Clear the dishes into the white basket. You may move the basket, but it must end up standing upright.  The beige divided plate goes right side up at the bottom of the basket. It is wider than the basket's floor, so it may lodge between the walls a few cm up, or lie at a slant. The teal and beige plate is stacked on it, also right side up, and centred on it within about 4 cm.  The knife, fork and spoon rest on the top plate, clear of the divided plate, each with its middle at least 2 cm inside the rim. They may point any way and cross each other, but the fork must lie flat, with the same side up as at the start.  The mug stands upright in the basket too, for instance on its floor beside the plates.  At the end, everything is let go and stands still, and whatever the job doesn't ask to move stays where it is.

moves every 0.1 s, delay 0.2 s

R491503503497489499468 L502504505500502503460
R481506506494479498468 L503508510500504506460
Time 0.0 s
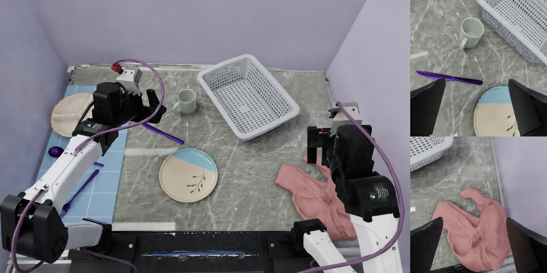C559 R587665343527548584595472486087 L461681386544539581590474464086

R480511512490471495477 L508517526497507510470
R482514516487467492500 L512521539496509514500
R485518522484463489500 L518520556497512516500
R484518525483459487500 L522521564497514517500
R480515529484455485500 L526521569499514517500
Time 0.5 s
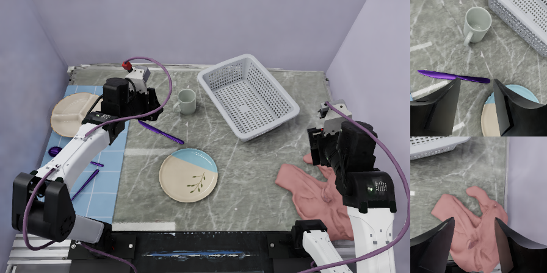C559 R584670347510559580593466514055 L463692396542551575591481462045

R479509530487453484500 L529523570499514516500
R479507531491453481500 L528523565501513514500
R480507531494453480500 L526523561503511512500
R478508531497453478500 L521522546503508509500
R478506534500453478500 L517520535503506507500
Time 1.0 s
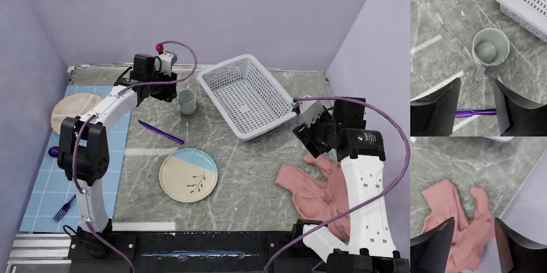C559 R580682359487579560566461565055 L473706424542563566586494450045

R477508537503454477500 L512513520503504504500
R477509540506454477500 L509505513503503503500
R475509545511455478500 L507495509504502501500
R475510549515456478500 L506488509505502500500
R475518548516461481500 L506485509505502500500
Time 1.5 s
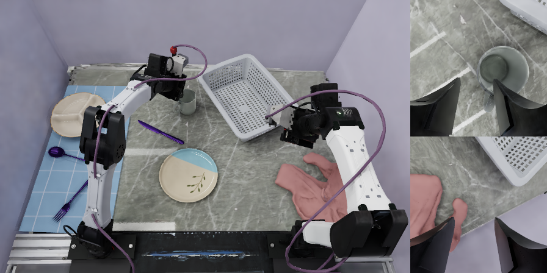C559 R573690370478586546510456589055 L476718431541567562585498447045

R476528544514465482500 L506485509505502500500
R480536535510474487500 L506485509505502500500
R482536530507480490500 L506487507504502500500
R487526522505488494500 L505490505503502500500
R489516517504492496500 L503495502
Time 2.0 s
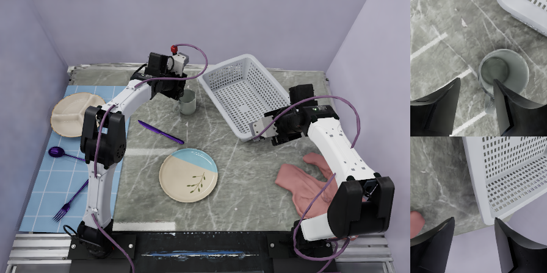C559 R566704383476587544467451581055 L477715433541565564584500446045

R493505511504496498500
R495500507504497499500
R496499504503498500500
R496499502
R496499502
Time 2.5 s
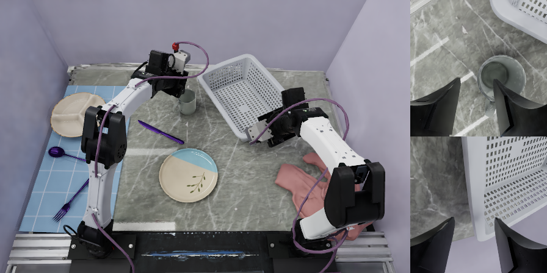C559 R564709386476586544461450577055 L478714433542564564584501445045

R496499501
R497499501
R497499500
hold
hold
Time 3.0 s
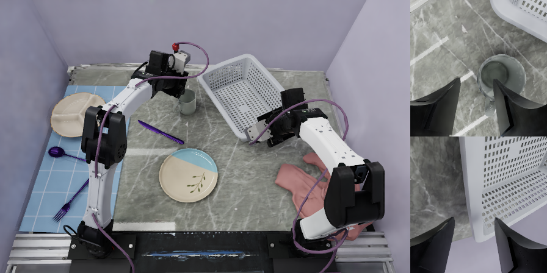C559 R563709387476586545460449576055 L478714433542564564584501445045

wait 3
R499500506502500501500 L503501503502500499500
R498501513504500501500 L506504506503499499500
R495512517504500501500 L508516508
R493525519 L510528509501500499500
R491535517499500500500 L509534507
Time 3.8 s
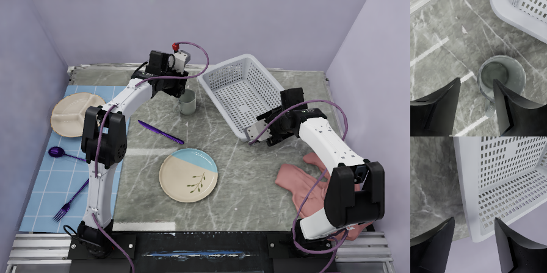C559 R563708389475584548460446574055 L478714434542563565583501445045

R491536516498500500500 L506534505
R493527514 L504524504499499500500
R496520513500502500500 L504515503
R498514509 L504510502
R499511507 L503507502
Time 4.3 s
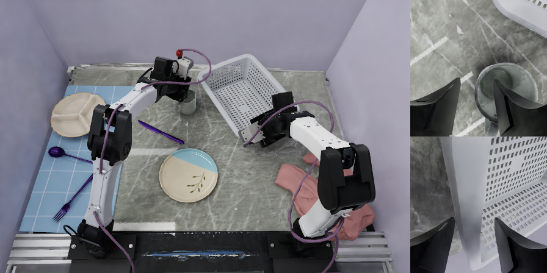C559 R559721393474586545458448575055 L480724436542565564583501444045

R500507505499502500460 L502506501500499500460
R500505503499502500460 L502505501500499500460
R501505502498502500460 L501506501500498500469
R501504501498502500483 L499507500500498500489
R501504501498502500484 L499507501500498500489
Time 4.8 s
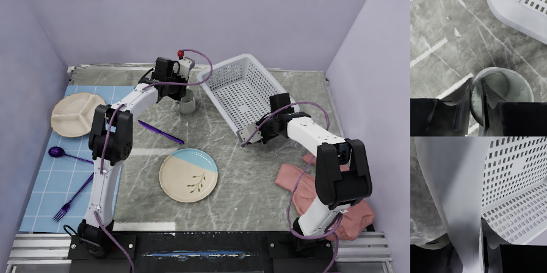C559 R559723395475585546458448574018 L481724436543564564582501443012

R501504501498502500484 L499507500500498500489
R501504501 L499507500
R501504501 L498504496498499501490
R501504500 L497500492496500501490
R501504499 L493489493496500501490
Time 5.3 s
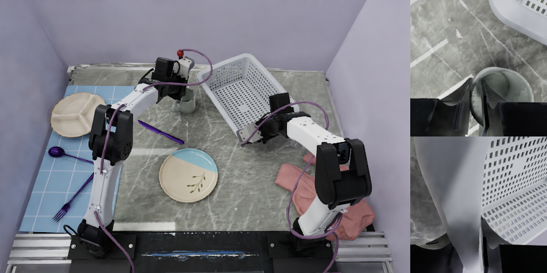C559 R559723395475585546459448575018 L481724437543563565583501445012

R501504499 L489478494497500501490
R501504499 L486474495
R501504499 L486469496499500500490
R501504499 L488468499
R501504499 L490468501
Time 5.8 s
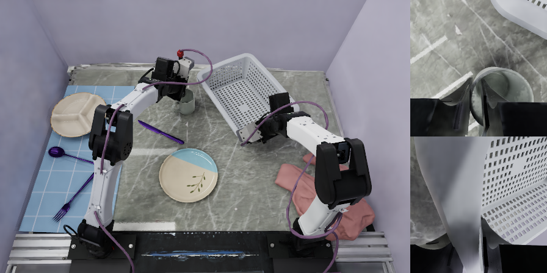C559 R559723395475585546459448575018 L480724435541566563583500445012

R501504499 L492468501503501499490
R501504499 L493467501503501499490
R501504499 L493467501503501499490
R501504499 L493467501503501499490
R501504499 L495468502504501499490
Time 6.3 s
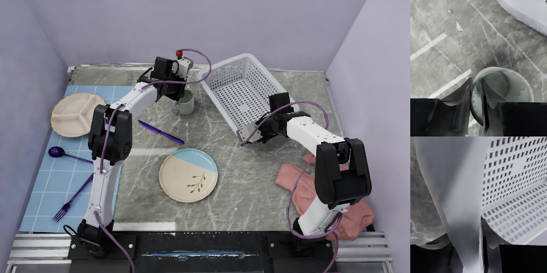C559 R559723395475585546459448575018 L479725435541567562584499445012

R501504499 L498468503506501499490
R501504499 L503469504507502498490
R501504499 L507471506507502497490
R501504499 L507480506506501497490
R501504499 L506491505504501498490
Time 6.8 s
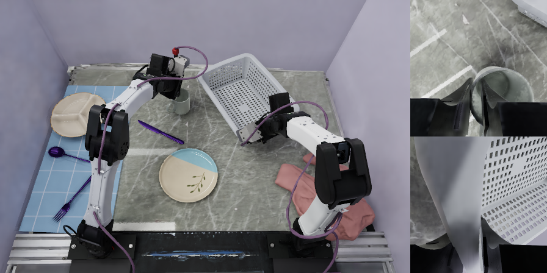C559 R559723395475585546459448575018 L476719434540567562584500445012

R501504499 L504502502
R501504499 L503507501
R501504499 L501508501
R501504499 L501508500
R501504499 L500509500
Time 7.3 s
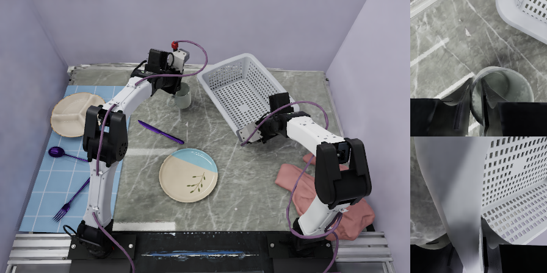C559 R559723395475585546459448575018 L477714436542563565583501445012

R501504499 L500510499
R501504499 L499511498
R501504499 L499511498
R501504499 L499511497
R501504499 L499511497
R501504499 L499510497
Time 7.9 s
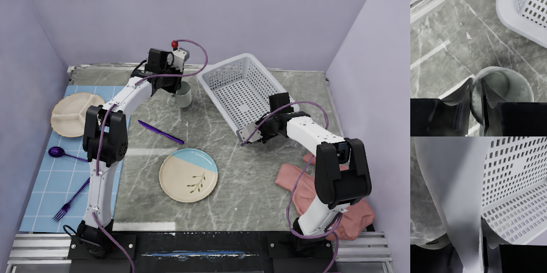C559 R559723395475585546459448575018 L477714437542562566583501445012

R501504499 L499507499
R501504499 L500505500
R501504499 L500504500
R499498501501501502490 L500504500
R498492503504500504490 L500504500
R501485500506502505490 L500504500
R505479497508504506490 L500504500
R507472495508510506490 L500502500
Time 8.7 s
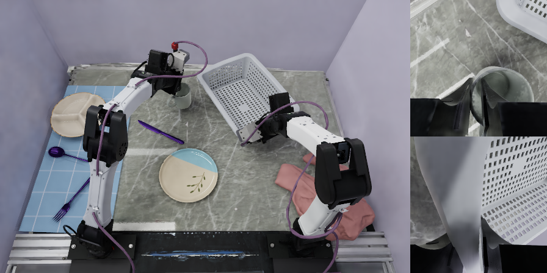C559 R559723395475585546459448575018 L477716436542564565583501445012

R507466494508516505490
R502464490508524504490 L500498500
R499462485509530502490 L500497500
R488465474509534501490 L500498500
R484468466509537501490 L500498500
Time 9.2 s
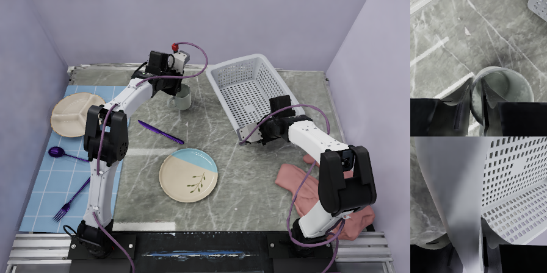C559 R559719390482585550474447581017 L477717436542564564583501445012

R483473463509540501490 L500498500
R486476461509542501490 L500498500
R490478463510543500490 L500497500
R490476467511543499490 L500498500
R488475474512542499490 L500498500
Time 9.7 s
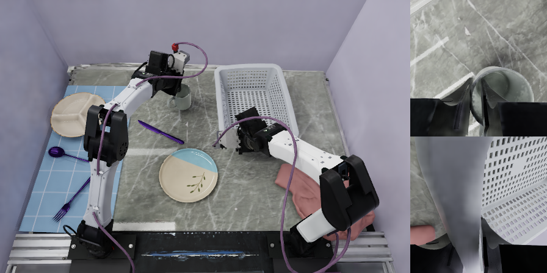C559 R546717372502586551501449586017 L477717436542564564583501445012

R487477477512541499490 L500497500
R489481477512538498490 L500497500
R491483477511536497490 L500497500
R493486481511531496490 L500497501
R493487485511527496490 L500497501
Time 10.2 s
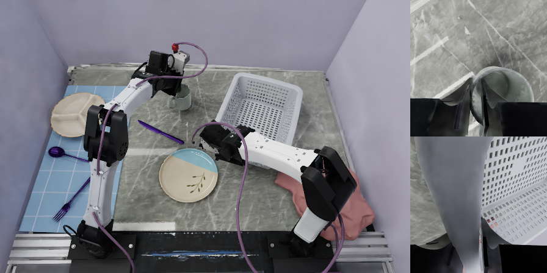C559 R534716360522585548534447578017 L477717436542564564583501445012

R494492492510521496490 L500497501
R494495496509515497490 L500497501
R501499501507510497490 L500497501
R508502503505506496490 L500497501
R512501505504504496490 L500497501
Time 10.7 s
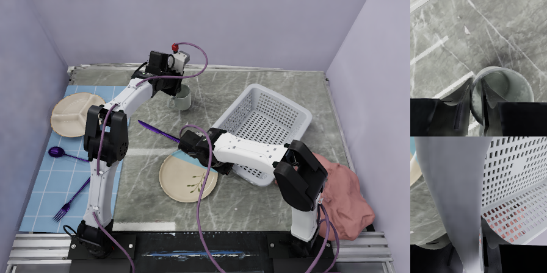C559 R526721354531585543552447567017 L477717436542565564583501445012

R513503505503502496490 L500497501
R515503505502502496490 L500497501
R515504504502501496490 L500497501
R513503503502501496490 L500497501
R512502504502502497490 L500497501
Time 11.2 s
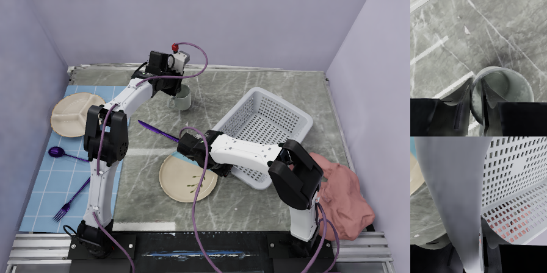C559 R526723354533585542552447567018 L477717436542565564583501445012

R511502504502502497530 L500497501
R512502504502502497530 L500498501
R511502504502502497527
R510500503502502497500
R508498503502501497500
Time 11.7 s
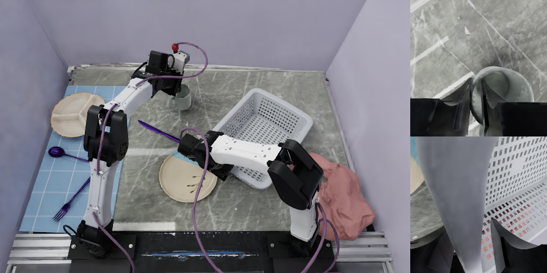C559 R527724354533585542552447566046 L477717436542564564583501445012

R506497502502501498500
R504497501
R503498500
R502498500
R501498500
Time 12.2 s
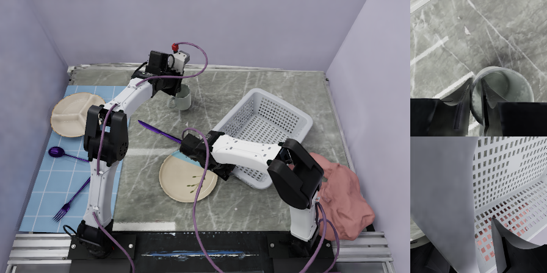C559 R529724355535583543552444565046 L477717436542564564583501445012

R500498500
R500498500
R499498500
R499498500
R499498500
R499498500
R499498500
R499498500
R499498500
R499498500
R499498500
R499498500
R499498500
R499499500
R499499500
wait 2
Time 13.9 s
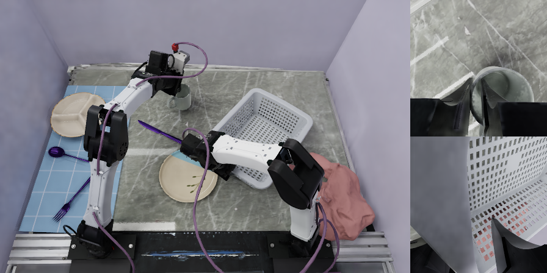C559 R529724355535583543552444565046 L477717436542564564583501445012

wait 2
R504492491498501497500
R509484482496503494500
R500468476497503495500 L503497494498502500490
R488454474498501497500 L505495488497505500490
R474450475500499502500 L512484478496509500490
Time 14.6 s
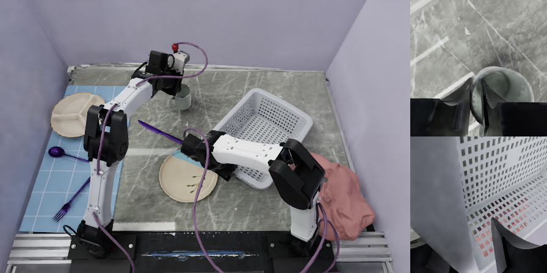C559 R531721352539582541552444564046 L477717436542564564583501445012

R470454477501498505500 L519474468495513500490
R486464478500500509500 L531456456497517500490
R499471480499502512500 L541439447499521498490
R527470479500506520500 L551431440501524497490
R548466479502510526500 L555432436501525497490
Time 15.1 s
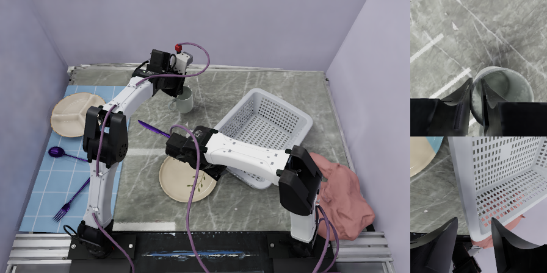C559 R520704346529584546556446563046 L483710428548567557578499437012

R566467478506514530500 L557446432500526498490
R570466484510518534500 L557461429498525500490
R564471487514519535500 L557478427497525502490
R559474490516519534500 L558486427496524503490
R552475493519519531500 L560492428497524503490
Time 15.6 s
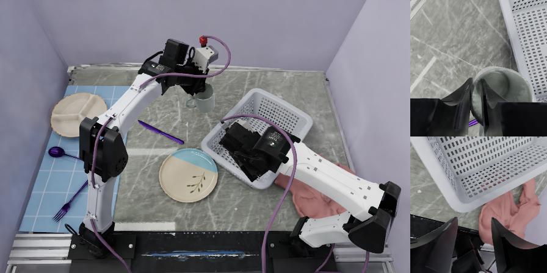C559 R549686338506584554584467542046 L506686407566560545556500417012

R547474496520518528500 L561493429498523503490
R539478500519516521500 L559498433499522502490
R533480504518514516500 L558505436499521503490
R521488509513509509500 L552514447499518503490
R514490512511505506500 L547522457499516503490
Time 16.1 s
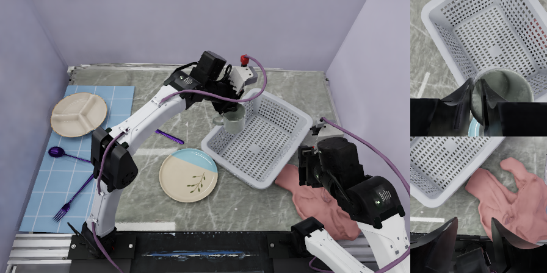C559 R576675330505565576600495498046 L532680382576560526531502405012

R505491515508500503500 L539534474499511503490
R500493516506496501500 L534542486500508502490
R496495517504494500500 L523555494500505502490
R495495517504493500500 L514567498500503502490
R495496516503494500500 L504586495497502505490
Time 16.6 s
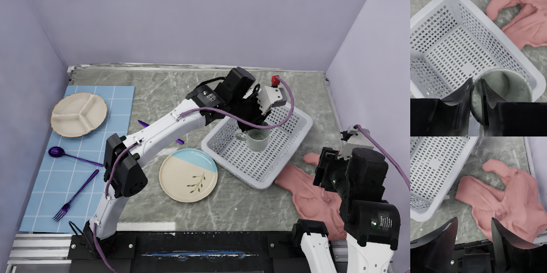C559 R582673329513559580599500484046 L548681369581556517517505402012

R496496516503495500500 L498587492497501505490
R496496516503495499500 L499572491498501503490
R496496516503495499500 L501560490500502502490
R497497515503495499500 L502546492
R498498512502497500500 L501543492500501502490
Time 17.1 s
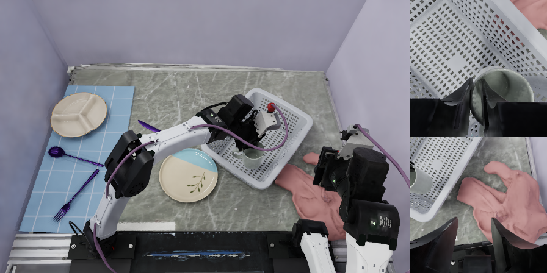C559 R582672330512558581599500486046 L546710367577563513516501401012

R499499508 L497541492498501503490
R500499504 L495539492497501505490
L495536493497501505490
L494535492496501506490
R501501498 L494535492496501506490
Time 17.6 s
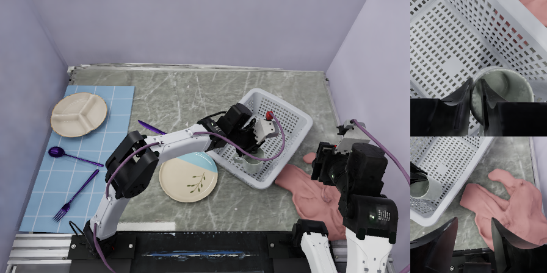C559 R581672334509556582599500490046 L548714366579560514515503401012

R500501498 L493536491496501507490
L492536491496501507490
R500501498 L492536491495501507490
R501501498 L492534491495501507490
R501501498 L495525494497500505490
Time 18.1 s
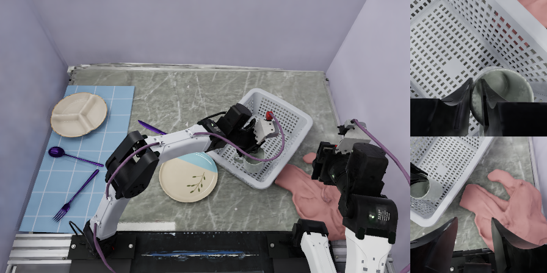C559 R581672334509556582599500489046 L547716366579560514515503401011

L497512496498500503490
hold
R499501498 L500497500
R499501498 L500497500
L499497500
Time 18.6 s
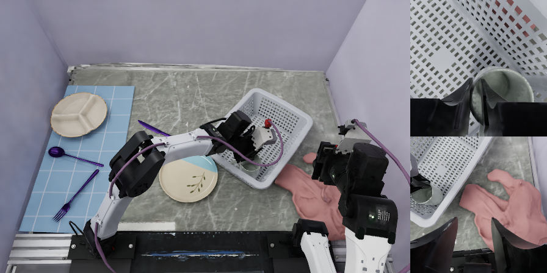C559 R581672333509556582599500489046 L546723364576564512515500401011

L499497500
L499497500
L499497500
L500497500
L499498500
L500497500
L500497500
L500497500
L499498500
L499498500
L500498500
L500498500
L499498500500500500514
L500498501500500500509
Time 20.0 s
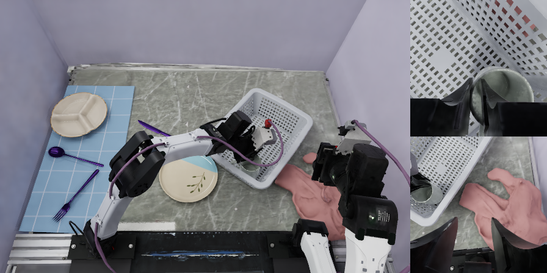C559 R581672333509557582599500489046 L546723364576564512515500401011

L500498501501500500508
hold
L501498501
L501498501
L501498501
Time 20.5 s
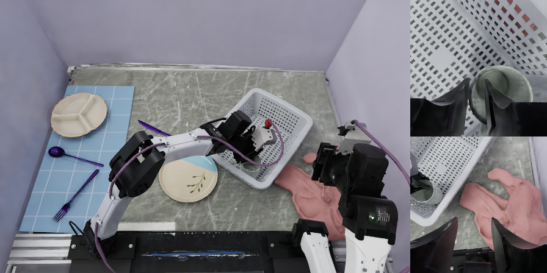C559 R581672333509557582599500489046 L546723364575565512515500401020

L494495497499501501500
L488492493497501504500
L482472494498500503500
L479454497499500501500
L477444504501496498500
L476440510503492496500
L456453516502484496500
L438468520499476498500
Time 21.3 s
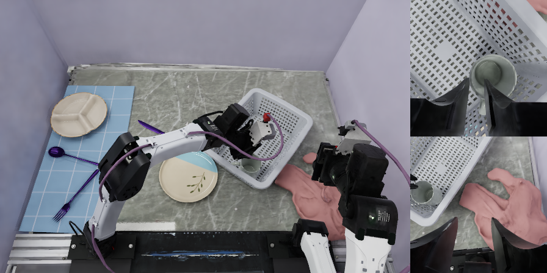C559 R581672333509557582599500489046 L540706362576564514516501401020

L418489522496468500500
L408502524495463501500
L407512525495460501520
L408515527496459500520
L410517528497459499514
